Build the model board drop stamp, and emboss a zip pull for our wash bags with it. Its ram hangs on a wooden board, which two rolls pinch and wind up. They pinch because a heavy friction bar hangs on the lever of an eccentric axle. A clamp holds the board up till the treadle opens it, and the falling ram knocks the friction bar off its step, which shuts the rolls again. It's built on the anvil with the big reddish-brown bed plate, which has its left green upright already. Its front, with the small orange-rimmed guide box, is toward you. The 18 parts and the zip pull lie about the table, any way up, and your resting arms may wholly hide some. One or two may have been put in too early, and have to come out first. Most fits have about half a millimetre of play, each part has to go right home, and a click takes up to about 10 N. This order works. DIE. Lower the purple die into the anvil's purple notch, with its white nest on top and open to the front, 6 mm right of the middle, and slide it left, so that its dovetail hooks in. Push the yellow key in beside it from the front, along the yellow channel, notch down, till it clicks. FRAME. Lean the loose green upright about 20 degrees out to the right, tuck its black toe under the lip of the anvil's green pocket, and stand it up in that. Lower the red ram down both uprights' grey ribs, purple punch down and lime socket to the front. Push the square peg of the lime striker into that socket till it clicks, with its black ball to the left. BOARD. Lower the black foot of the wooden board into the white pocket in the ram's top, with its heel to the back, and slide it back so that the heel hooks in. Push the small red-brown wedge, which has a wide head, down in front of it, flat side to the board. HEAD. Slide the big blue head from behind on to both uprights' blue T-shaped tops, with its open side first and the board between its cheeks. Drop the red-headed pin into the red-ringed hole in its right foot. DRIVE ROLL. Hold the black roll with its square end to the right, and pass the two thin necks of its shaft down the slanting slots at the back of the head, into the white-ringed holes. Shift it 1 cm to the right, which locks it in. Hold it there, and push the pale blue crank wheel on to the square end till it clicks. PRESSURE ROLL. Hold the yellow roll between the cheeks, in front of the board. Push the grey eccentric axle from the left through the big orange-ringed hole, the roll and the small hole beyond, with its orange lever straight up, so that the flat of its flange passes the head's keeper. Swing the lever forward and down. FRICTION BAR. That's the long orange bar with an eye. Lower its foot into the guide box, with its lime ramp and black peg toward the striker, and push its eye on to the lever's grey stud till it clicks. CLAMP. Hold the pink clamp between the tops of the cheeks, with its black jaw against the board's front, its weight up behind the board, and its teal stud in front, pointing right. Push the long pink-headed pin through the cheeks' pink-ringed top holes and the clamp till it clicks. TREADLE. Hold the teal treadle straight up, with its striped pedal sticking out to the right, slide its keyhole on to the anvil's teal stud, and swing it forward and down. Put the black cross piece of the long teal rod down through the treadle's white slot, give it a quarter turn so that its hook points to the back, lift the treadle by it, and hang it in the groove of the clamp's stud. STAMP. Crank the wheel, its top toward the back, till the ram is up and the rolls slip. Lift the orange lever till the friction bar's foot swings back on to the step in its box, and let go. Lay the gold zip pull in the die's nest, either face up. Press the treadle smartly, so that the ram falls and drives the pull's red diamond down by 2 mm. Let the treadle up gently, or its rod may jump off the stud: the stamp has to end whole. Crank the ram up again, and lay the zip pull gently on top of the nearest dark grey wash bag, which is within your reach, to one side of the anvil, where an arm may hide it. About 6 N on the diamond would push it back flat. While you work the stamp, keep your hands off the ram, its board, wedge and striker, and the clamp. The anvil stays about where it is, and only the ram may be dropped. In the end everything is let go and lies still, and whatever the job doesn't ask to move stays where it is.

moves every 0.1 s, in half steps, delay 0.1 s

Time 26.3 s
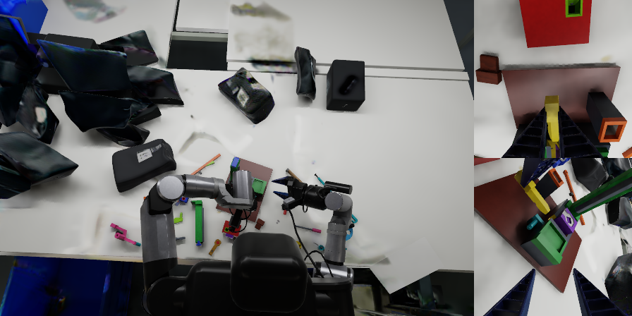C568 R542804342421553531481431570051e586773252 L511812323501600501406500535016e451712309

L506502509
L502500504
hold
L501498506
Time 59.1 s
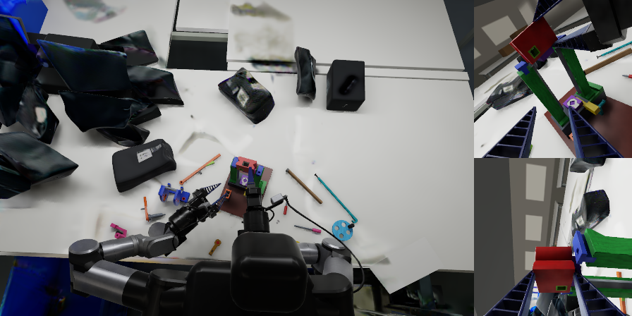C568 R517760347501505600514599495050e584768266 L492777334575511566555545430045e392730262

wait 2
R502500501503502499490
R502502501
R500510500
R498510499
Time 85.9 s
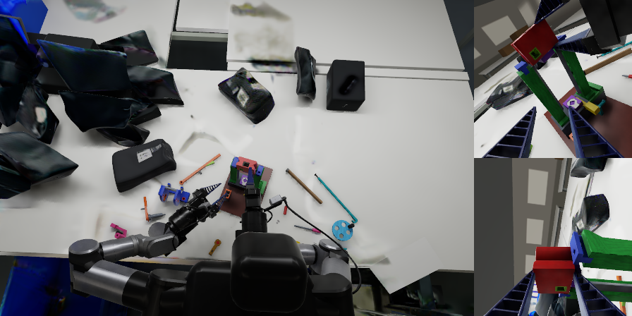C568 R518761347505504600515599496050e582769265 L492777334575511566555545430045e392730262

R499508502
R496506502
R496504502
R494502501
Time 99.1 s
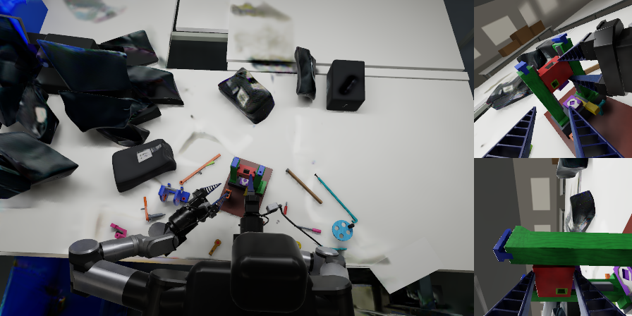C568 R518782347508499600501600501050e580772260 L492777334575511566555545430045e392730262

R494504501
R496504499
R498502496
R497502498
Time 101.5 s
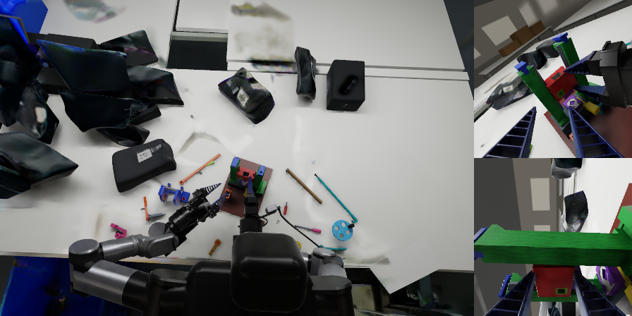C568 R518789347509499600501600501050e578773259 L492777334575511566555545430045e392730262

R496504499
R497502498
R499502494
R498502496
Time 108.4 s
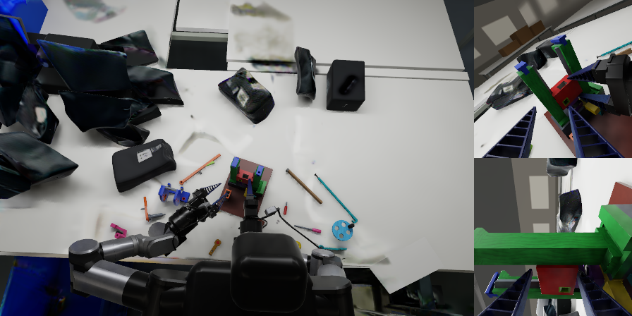C568 R518795346507499600501600501059e577773258 L492777334575511566555545430045e392730262

hold
hold
R499500480
R497500460
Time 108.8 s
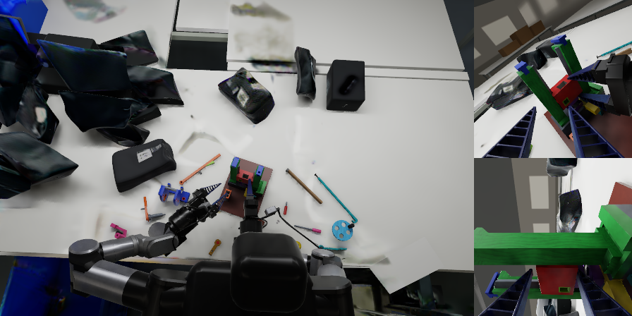C568 R518795346507499600501600501058e577774257 L492777334575511566555545430045e392730262

R496504447
R496506447
R497508467
R499506487
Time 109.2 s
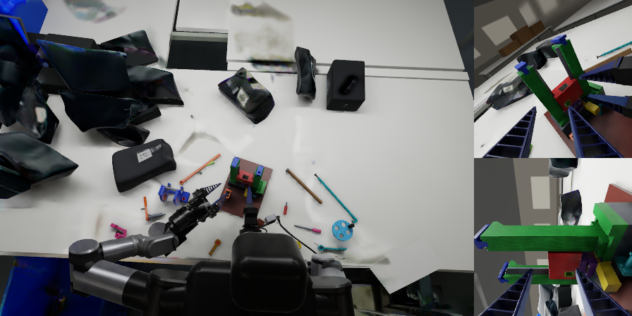C568 R517794338507498600501600502058e578775254 L492777334575511566555545430045e392730262

R502504497
R502504497
R502504497
R502504497
R501504498
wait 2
L498514496503508514500
L494528494506514528500
L488540492508520539500
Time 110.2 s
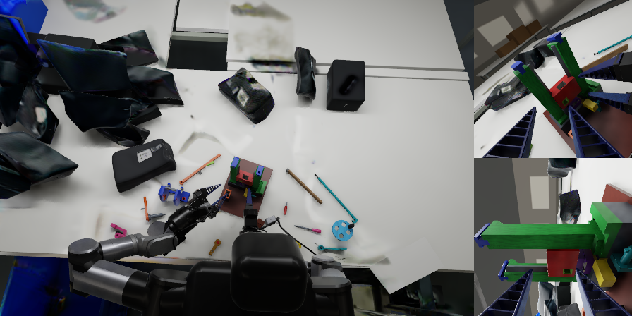C568 R517795337507499600501600501058e578775253 L492779333576515563549550429045e392728262

L486546488509524542500
L480546490511526545500
L479546489511526545500
L476542489509528542486
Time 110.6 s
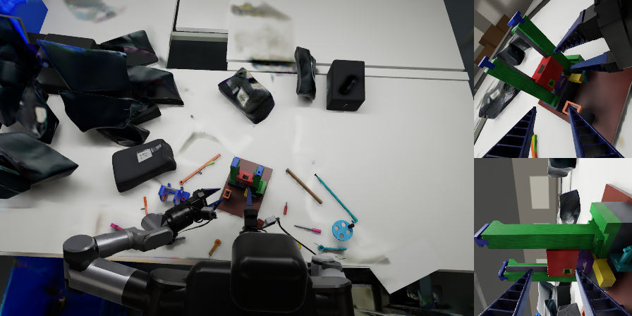C568 R517795337507499600501600501058e578775253 L490789331579535551518566427045e391722264

L473542487507528540486
L466540490509528544492
L465538487508530543500
L463534488509532542500
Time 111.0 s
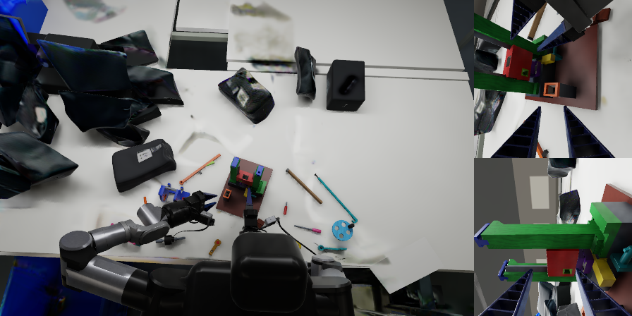C568 R517795337507499600501600501058e578775253 L484798327574556537481570431032e391717267

L461534487507532540500
L458532484505532539500
L455528485505532539500
L450526484504532538500
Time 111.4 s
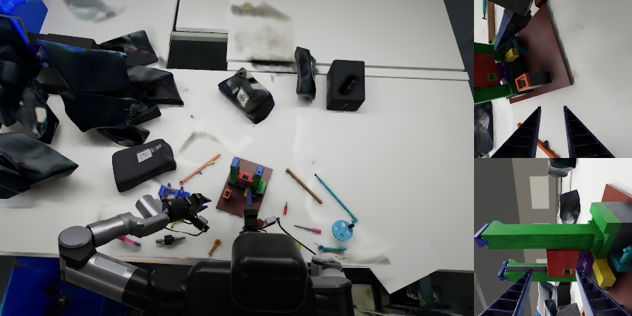C568 R517795337507499600501600501058e578775253 L476805324561575524446562443032e392713269

L449524486505534539500
L448522485504534538500
L449518483502536537500
L446514484500536536500
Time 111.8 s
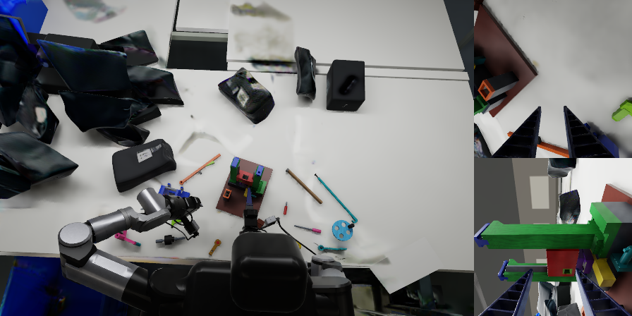C568 R517795337507499600501600501058e578775253 L465810320542590513419544462032e393710272

L445512486499536538500
L442510486499536538500
L445508486499538535500e508508513
L451510487496534531500e507512512
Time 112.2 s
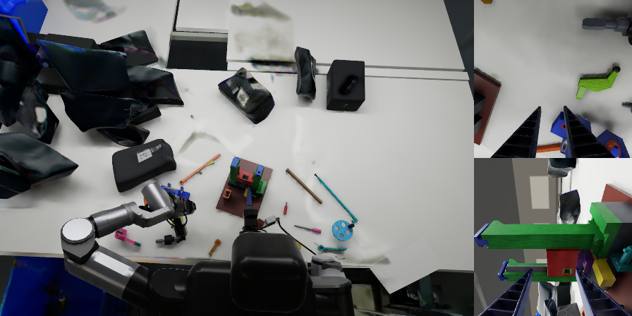C568 R517795337507499600501600501058e578775253 L452813316518598504403519486032e395710275

L462512489495528526500
L470512495498520518500
L477510499500514512500
L488506500500508507500
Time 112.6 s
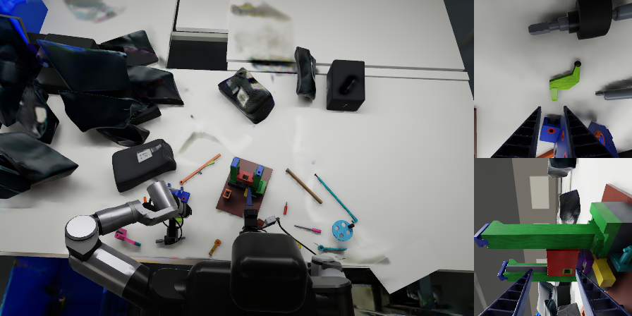C568 R517795337507499600501600501058e578775253 L445815314503600500400503504032e396712277

hold
hold
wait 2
L505508503497498501500
L508516505
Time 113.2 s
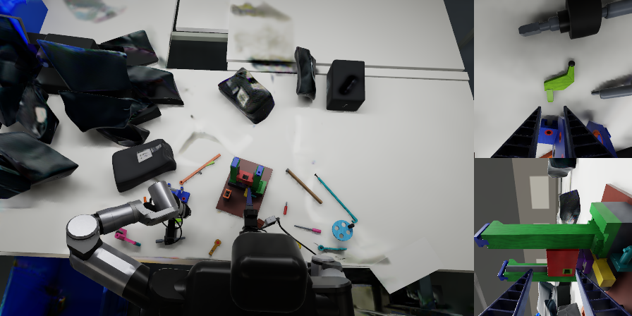C568 R517795337507499600501600501058e578775253 L444816315500600500400500506032e397712278

L505522503
L499524502
L498522499
L498520499
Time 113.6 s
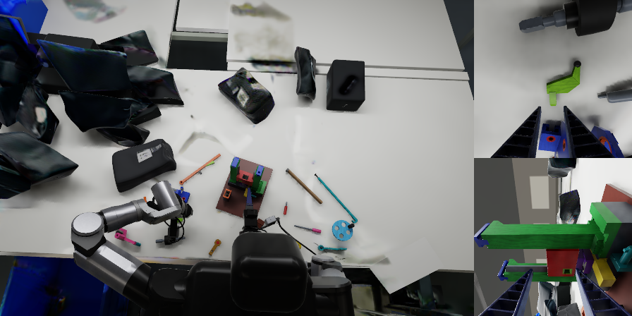C568 R517795337507499600501600501058e578775253 L445819315500600499400500505032e398715280

L499518497
L499512497
L498510499
L498514499
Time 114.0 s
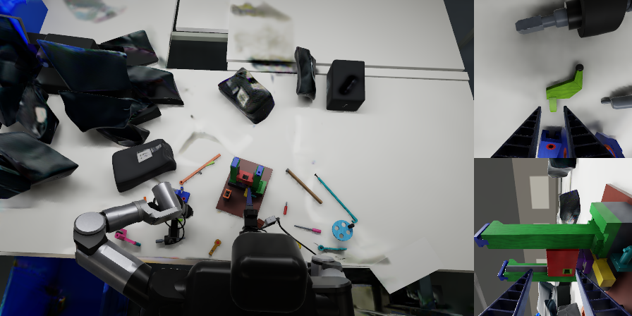C568 R517795337507499600501600501058e578775253 L445822315500600499400500505032e399717280

L499514497
L499508497497500501468
L498504499498500499468
L498502499500500500481
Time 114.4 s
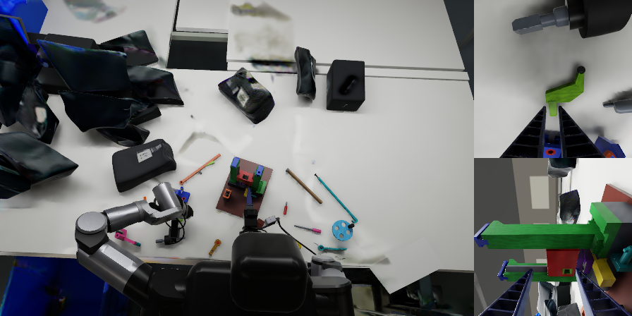C568 R517795337507499600501600501058e578775253 L445824315500600499400500506014e399718280

L500502500500498500491
L498502499500498500491
L498502499500500500492
hold
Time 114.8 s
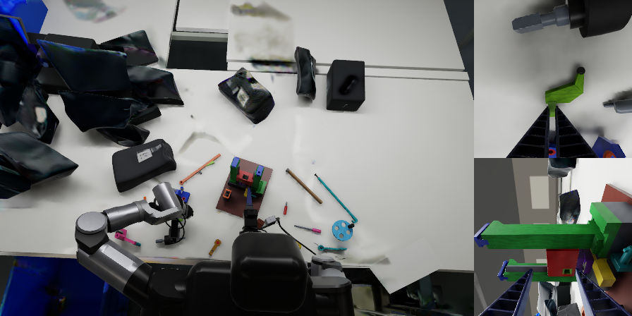C568 R517795337507499600501600501058e578775253 L445824315500600499400500505010e399718280

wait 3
L498486499
L498474499
R501490498505500492500 L525458509507502493492
R501480496508498484500 L551450521514504485492
R498466492513496473500 L572444535525508476492
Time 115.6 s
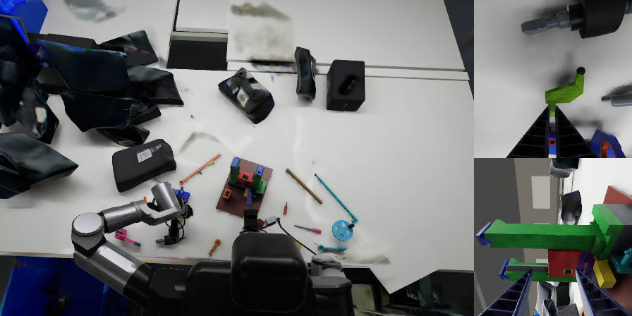C568 R517794336507497600506600503058e578775253 L447819315503600501400503506010e398715279

R499452490516494468500 L583440549533510471492
R497446491517496466500 L592434550535512468492
R497442493518498464500 L594428549535514465492
R494438494521500464465 L592420546534514462492
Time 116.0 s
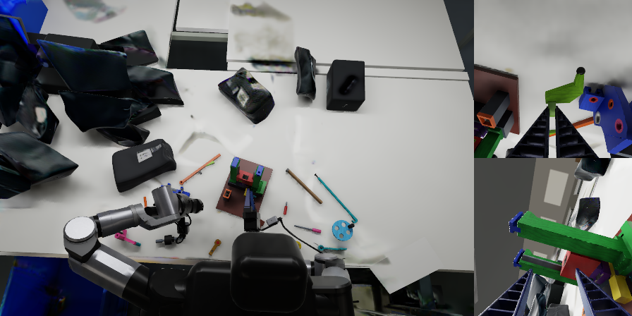C568 R518785334502485599530594514058e581773255 L465806325525594523404521516010e396711276

R497438493521502464465 L586416544534514462492
R497438493520504463479 L582410539531514463492
R497436493520506463500 L580406535531516463492
R496436495521506464500 L576400533531518463492
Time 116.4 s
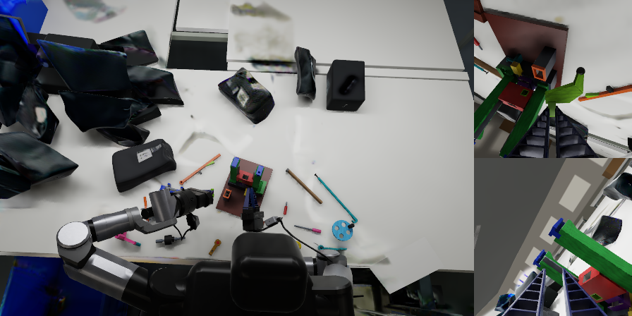C568 R517773333498471596556579525024e584772258 L482789334551576539415541533009e394709272

R496438495521506464500 L572398528528518464492
R497438491520506463500 L565394525528520464492e498506496
R496438488520506463500 L560394522528520464492e502500504
R494438487521508464500 L556392520527520463492
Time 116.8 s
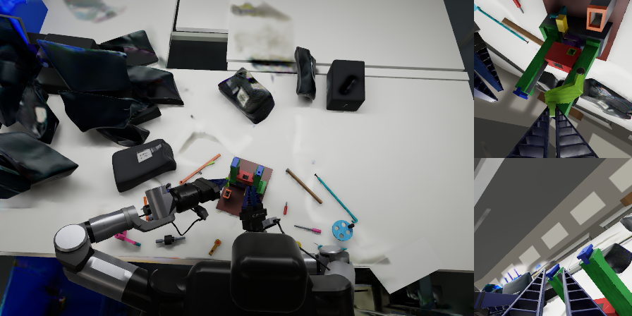C568 R517761331493459591577556531024e586770261 L497767339575550543434552554010e393709272

R493438486522510462500 L557390515527524463492
R490440493522512459500 L553392521526524464492
R489442502523512458500 L554398523526526467492
R496448524518514464500 L546412521522526474492
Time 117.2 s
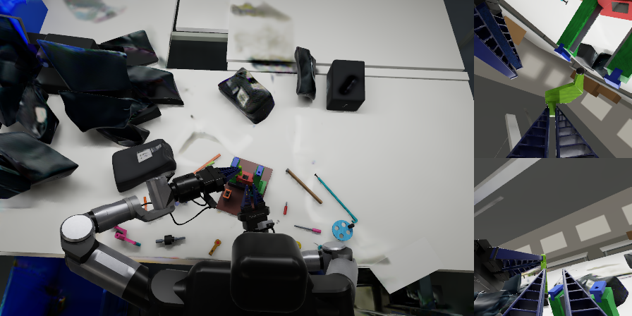C568 R515750330486449585592525530024e588768264 L509745342592520535460555573010e397706278

R505452539517514470500 L536426518519522479491
R508462539513512480500 L523446513513516487492
R509470534509510487500 L516464508508512491492
R504484519504504493500 L508482505505506496491
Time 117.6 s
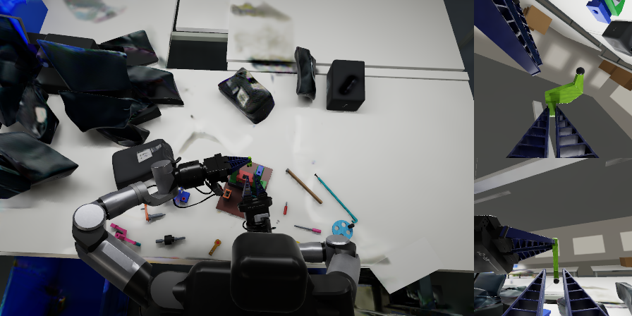C568 R516742336484444581597504523024e590764269 L516732344597504523479551583010e403706285

R502492508 L503494502
hold
R497496501
R498496499
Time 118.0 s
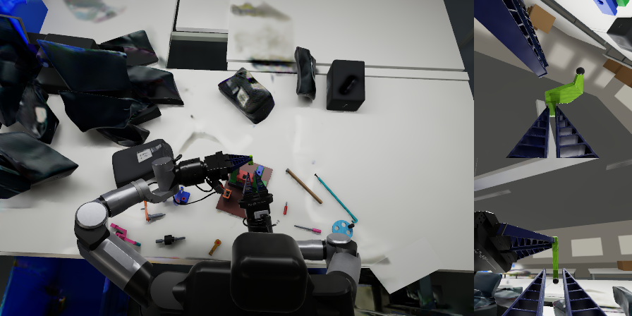C568 R517741338483443580598502521024e591763270 L516731345598502521481550584010e404706287

R498496499
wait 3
R503494507
R503490514501500498500
R499478531
R494470542
R497472534
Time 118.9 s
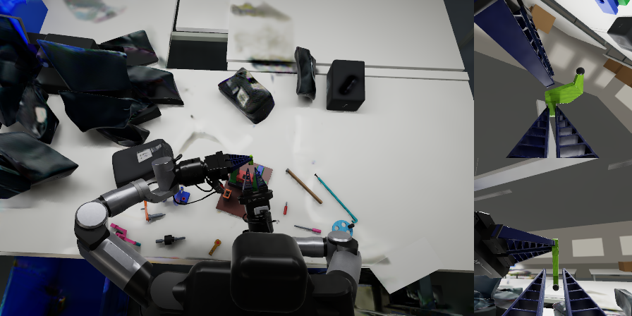C568 R516738342483443580598501522024e591762272 L516730345598502521481550584010e404706287

R499482521
R498494511498500499477
R499498504500500500477
R502500501500500500489
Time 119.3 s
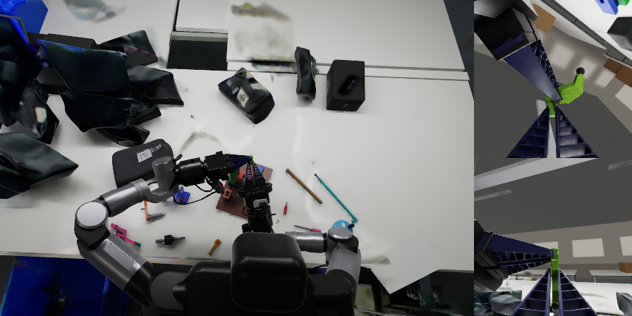C568 R516735346483443580598501522010e590760275 L516730345598502521481550584010e404706287

R500500500500500500493
R500500500500500500493
R500500500500500500493
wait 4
L500500500500500500516
L500500500500500500516
L500500500500500500513
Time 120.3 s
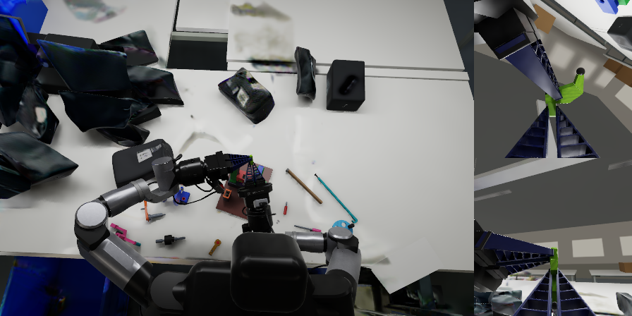C568 R516735346483443580598501522008e590760275 L516730345598502521481550584017e404706287

hold
hold
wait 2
L479500496
L456500490
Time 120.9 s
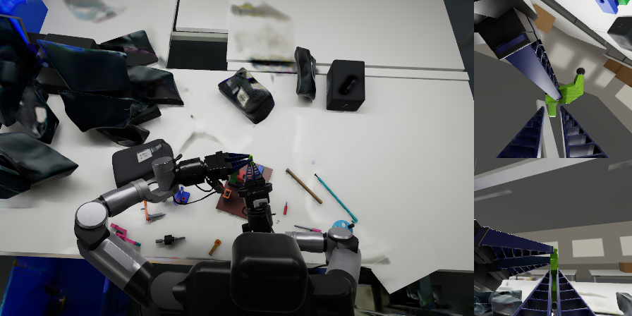C568 R516735346483443580598501522008e590760275 L516730345598502521481550585024e403706286

L444502490
L447502487
R499514497496496507493 L458518502484492499500
R498526496490494515493 L470534516471484498500
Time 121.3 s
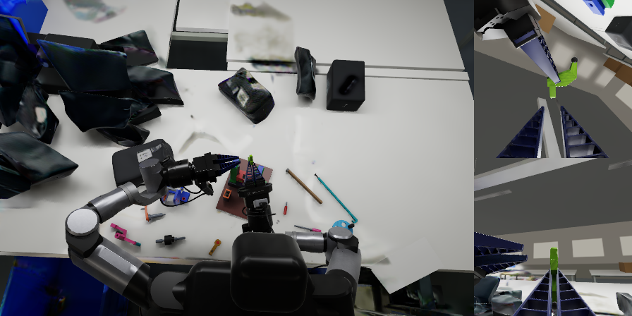C568 R516735346483443580597502523008e590761274 L506730343598502522480551584024e399703281

R495542492486490522493 L483548527461478498500
R494550491484488525493 L488552533454476497500
R494552491484488525493 L491554532453476496500
R492552490484490525493 L491554532454476497500
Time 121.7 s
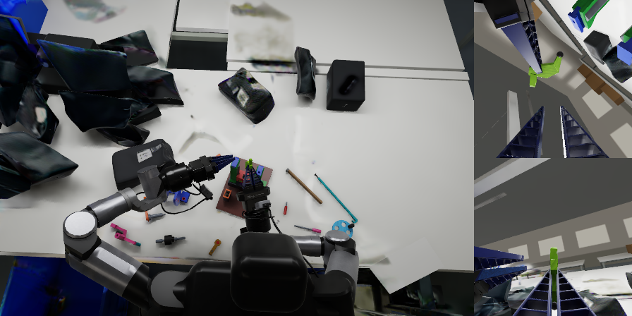C568 R515742344485448584594520529008e588763272 L502739350593509536470573562024e398704279

R493552488484490525493 L491552528454476497500
R493552488483490527493 L491550525453476496500
R493552488484490528493 L489550521453476496500
R492552487484490528493 L487548520453476496500
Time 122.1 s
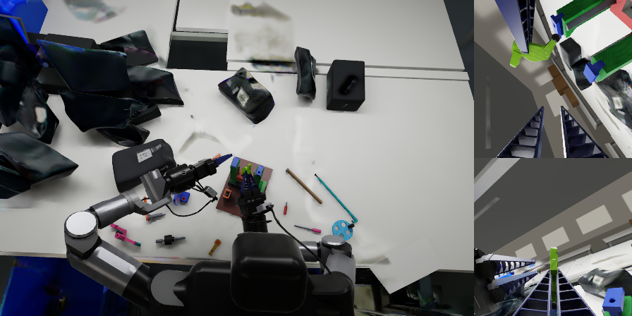C568 R513752342488455589585542533008e586766268 L499750356586520547464589527024e398706279

R491554485484490525493 L482548517453478496500
R491552485484490525493 L481544514454478497500
R490552489483492527493 L481544511453478498500
R488550492483492527493 L485542505453480496500
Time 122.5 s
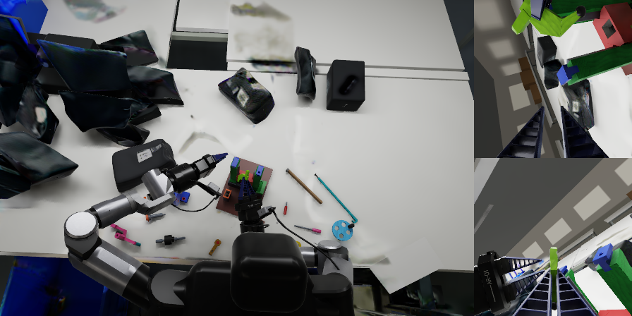C568 R511762340490463592572562533008e584769264 L495760360578536552464593489024e398707280

R487550494484492525493 L486544500453480496500
R488552497484492525493 L488540497453478496500
R487550498485494526493 L489540491454478494500
R488550497485494526493 L490540489456480495500
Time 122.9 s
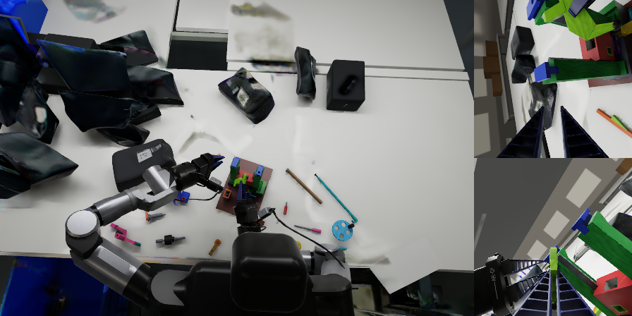C568 R509771339491472595556578528008e581771262 L492769360571551548473583452024e399707281

R487550494484494525493 L489540483454478494500
R487550494484494525493 L489536483454478494500
R486550493484494525493 L486538477452480493500
R488552492484494525493 L485536476452480493500
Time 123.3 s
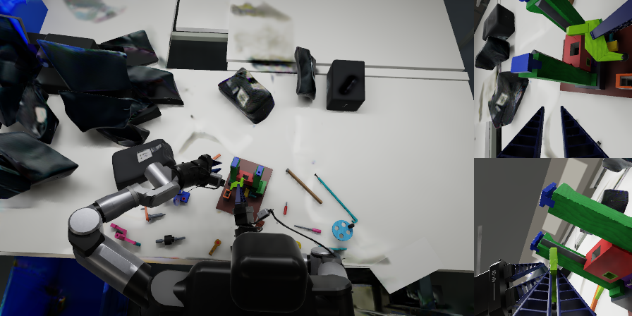C568 R506780338492480598538590521008e578773259 L489778356567563539486562423024e400707283

R487550491483496527493 L481534474454480494500
R485550490483496527493 L481534471452480493500
R490550501485496526493 L480532468452480493500
R497554512484498525493 L479530467452480493500
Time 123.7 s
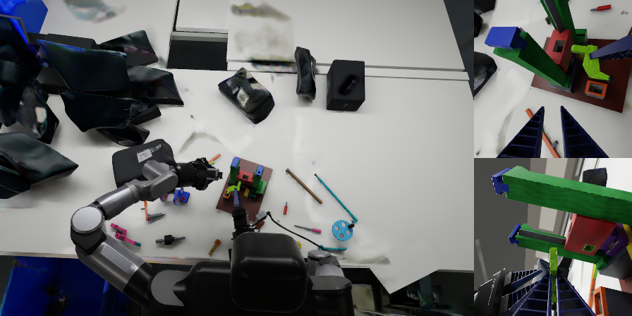C568 R503790337491490599518598511008e575774257 L486785350566571525501532405024e401709284

R500548514486498522493 L481526471457482493500
R500538514488498518493 L481522474464484493500
R501528510491500513493 L488514482476490496500
R500518507495500508493 L492510487485494497500
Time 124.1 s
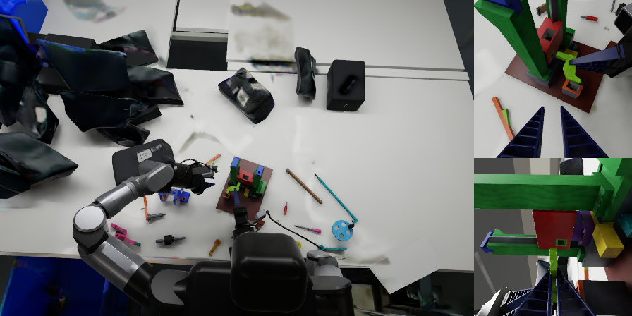C568 R503799340490498600502600502008e574774257 L482790344567573512513505401024e402711285

R501510503 L499504494492498497500
R502504501
hold
hold
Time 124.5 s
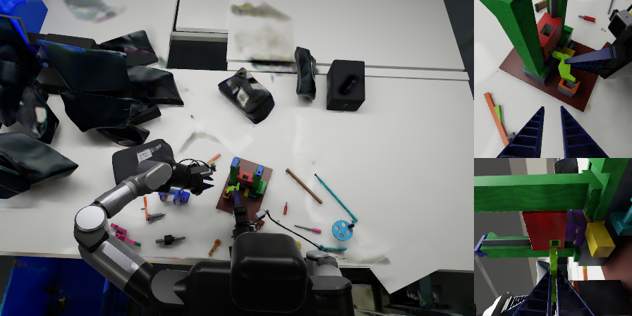C568 R503800340490499600500600501008e574774257 L481791343568573510515500401024e402712285

hold
R504502505499502502493
R508502510499502504493
R505502508
R501500506
